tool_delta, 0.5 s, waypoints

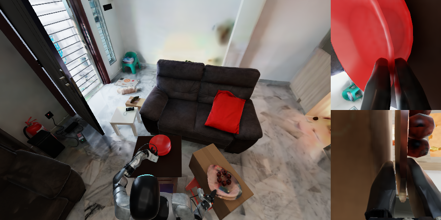R 325 1057 237, 74 12 67, 10 -99 7, 11. L -111 963 494, 42 71 57, -38 71 -60, 7. Camera 1808, -1 71 70, 100 2 0

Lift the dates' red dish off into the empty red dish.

R501491509500500500489 L496503524500500500493
